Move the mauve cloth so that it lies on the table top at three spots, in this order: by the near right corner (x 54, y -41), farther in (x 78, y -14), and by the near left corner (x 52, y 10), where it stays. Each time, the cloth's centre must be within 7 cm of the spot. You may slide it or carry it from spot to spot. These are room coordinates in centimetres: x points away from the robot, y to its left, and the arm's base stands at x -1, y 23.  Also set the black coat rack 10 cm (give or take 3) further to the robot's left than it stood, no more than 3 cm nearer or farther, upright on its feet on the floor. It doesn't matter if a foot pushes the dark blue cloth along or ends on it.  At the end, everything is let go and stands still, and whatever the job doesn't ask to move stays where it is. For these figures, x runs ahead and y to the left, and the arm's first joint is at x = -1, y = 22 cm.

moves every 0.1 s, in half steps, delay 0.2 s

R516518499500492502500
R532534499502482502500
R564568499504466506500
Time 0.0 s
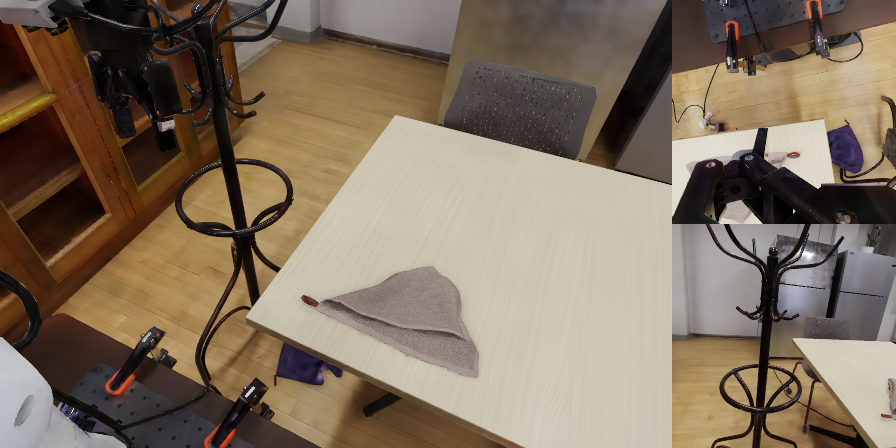C545 R441584366503596472422520559087e413490272

R592592499507454507500
R616618497507442509493
R628632496507434509493
R632640496507428511492
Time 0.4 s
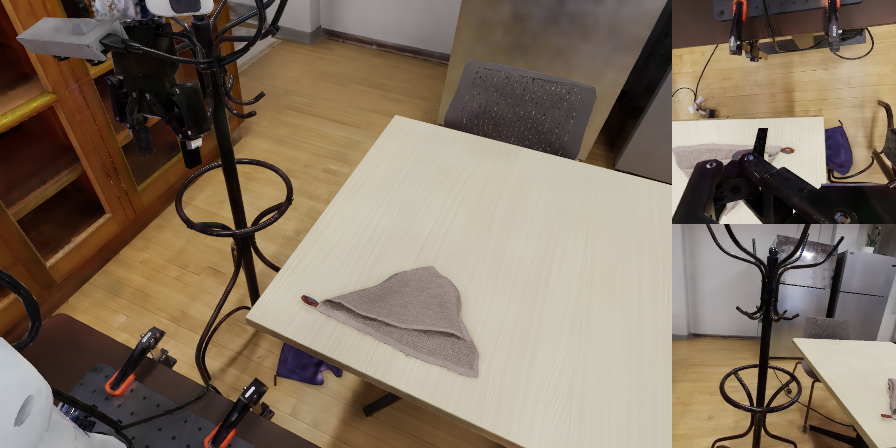C545 R449592366505597474413517547086e415490273

R632642496507426511500
R632642498507426511494
R634642497507426509500
R634642499507426509493
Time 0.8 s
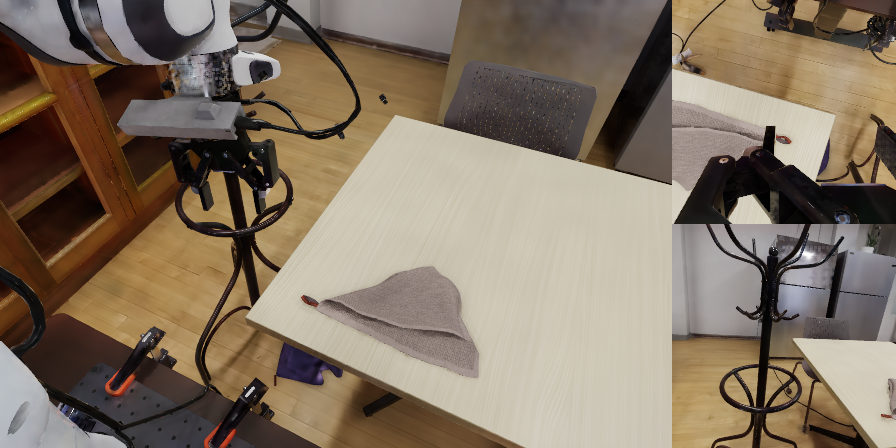C545 R467612365507598480402510515076e422489282

R637644501507426509500
R637646501505426512495
R641648503505424510500
R645648509507424509495
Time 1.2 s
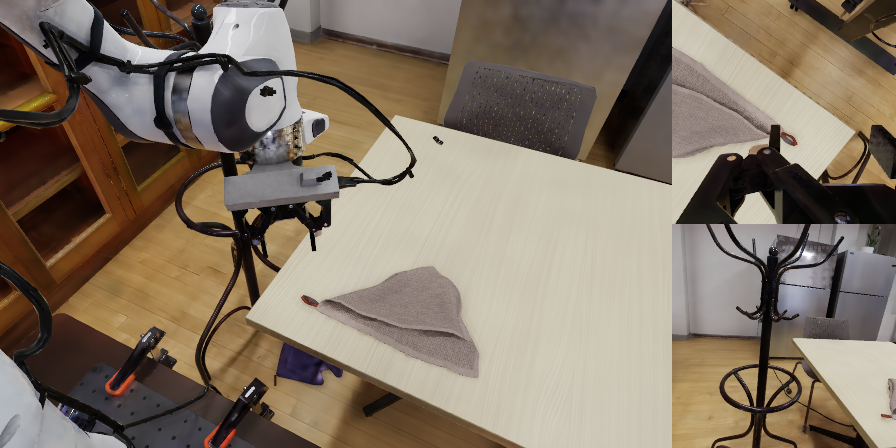C545 R485632363507599487402504480069e434490296

R647650512507426509500
R648652514507426511494
R646654517509426511500
R638648521509430511494
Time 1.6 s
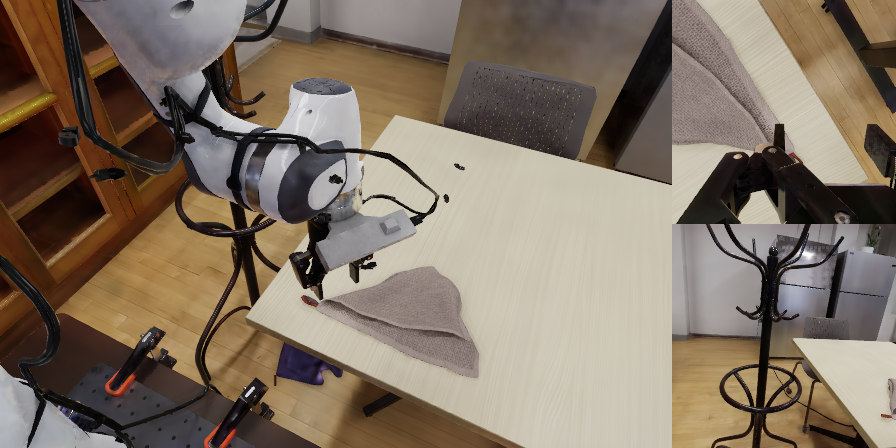C545 R504652361505600492416500446064e450499312

R630642522511436511500
R610618525511448509500
R592596527511456507500
R564560527508470503500
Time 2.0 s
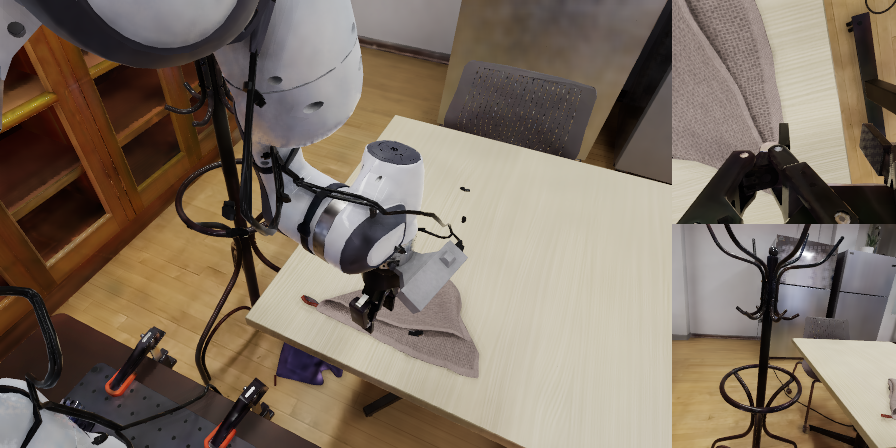C545 R521672359501600495439497421057e470513319

R542532527506482500500
R526512522504488498500
R518502519504492498500
R513498515504494498500
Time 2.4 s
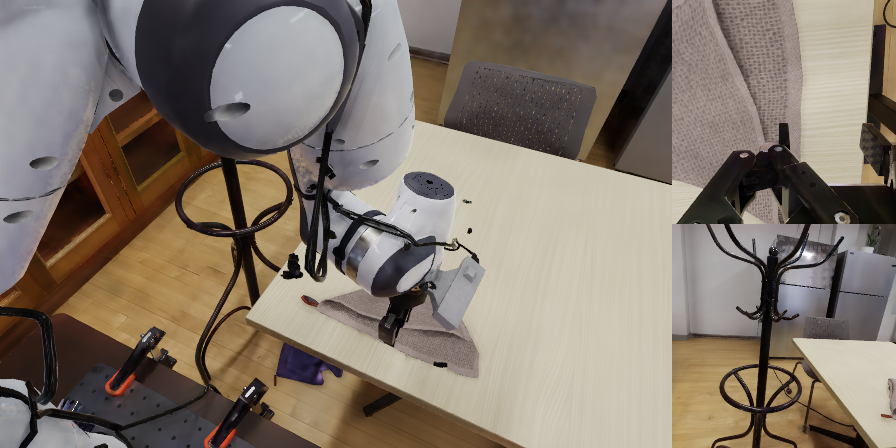C545 R529682361498600498449497414057e480523319

R513498511502494498500
R513500507
R508502503
R504502500
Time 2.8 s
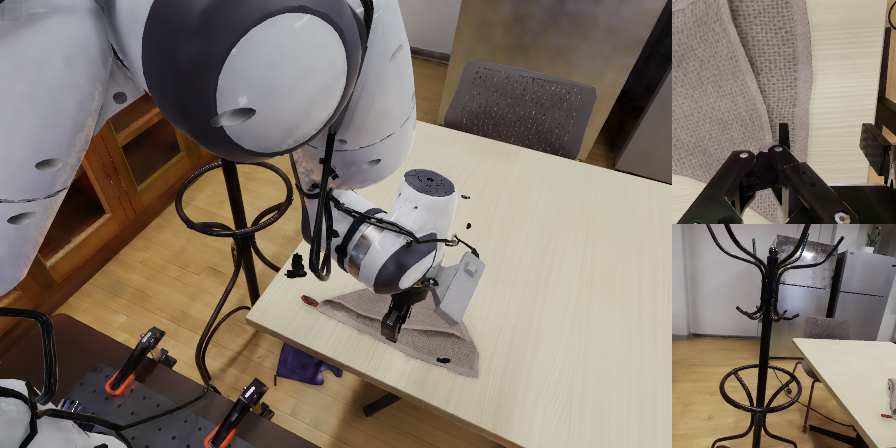C545 R530682363499600499452498413057e481524319

hold
hold
hold
hold
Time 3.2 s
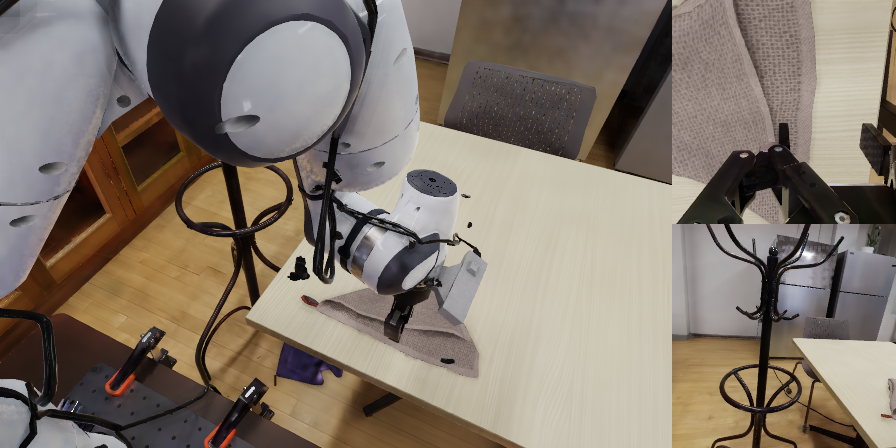C545 R531682363499600499452499412057e481525319

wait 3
R500512500
R500526500
R500550502
R502570504502502500500
R506584504
R508590503500504498500
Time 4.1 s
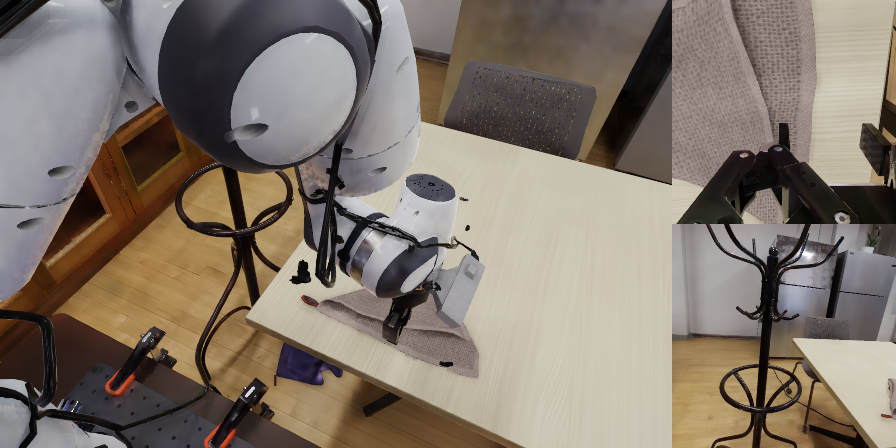C545 R530685363498600499453498412057e483527320

R510580501
R512568501
R512544503500504496460
R512524503500504496460
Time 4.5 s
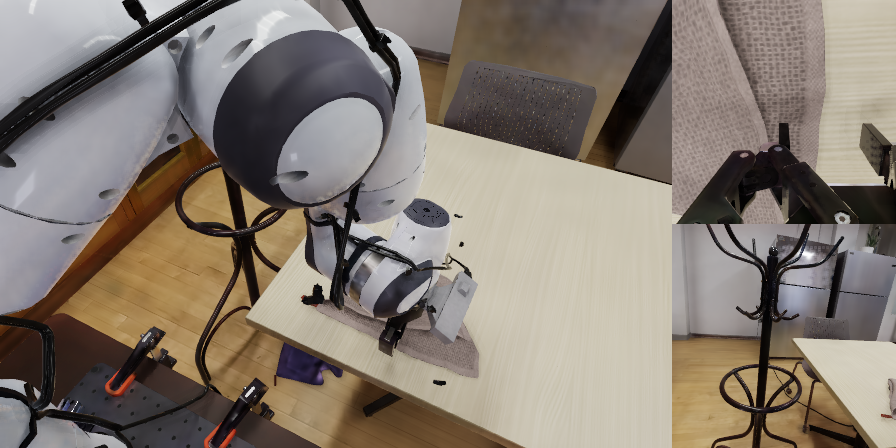C545 R530696363497600500453499412057e486535322

R510512499498504496460
R505516492496506498460
R501518486496506498466
R497520484494506500477
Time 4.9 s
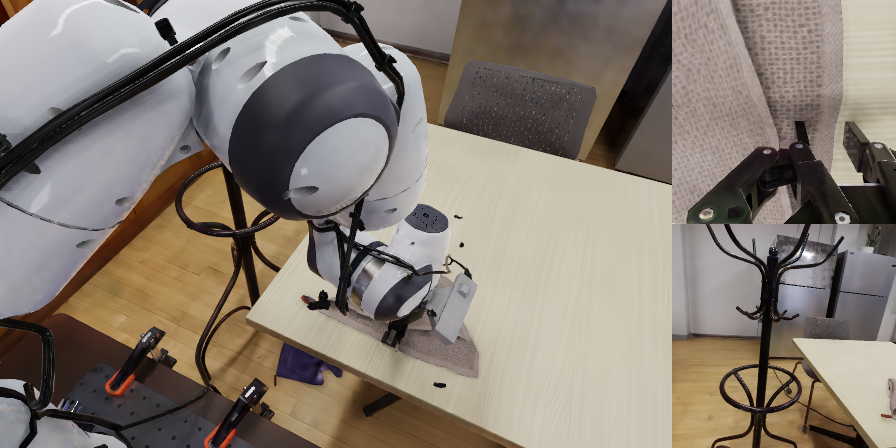C545 R531698365499600502453501412028e488538323

R501518490496504498486
R504516494496504498491
R504516496496504498491
R504516496496504498491
